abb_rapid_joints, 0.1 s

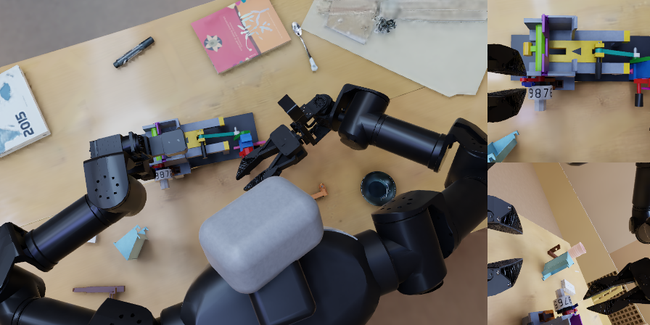R joints -20 -54 52 -103 -48 11 64, 242 -32 154, -31 93 -20, 87 19 -46, 33. L joints -56 53 -74 -133 -20 68 -86, 356 163 157, -2 -11 -99, -99 16 0, 16. Camera 96 24 1403, 15 -6 -99, -35 -94 0
T_ROB_R: MoveAbsJ [-19.7,-53.8,52.2,-103.4,-48.4,11.2,64.2], vmax, fine, tool0;
T_ROB_R: g_MoveTo 33.5;
T_ROB_L: MoveAbsJ [-56.2,53.1,-74.0,-132.6,-20.4,68.0,-85.6], vmax, fine, tool0;
T_ROB_L: g_MoveTo 16.3;

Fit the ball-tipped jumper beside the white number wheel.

T_ROB_R: g_MoveTo 33.7;
T_ROB_L: MoveAbsJ [-56.5,53.2,-74.2,-132.5,-20.4,68.2,-85.9], vmax, fine, tool0;
T_ROB_L: g_MoveTo 17.8;
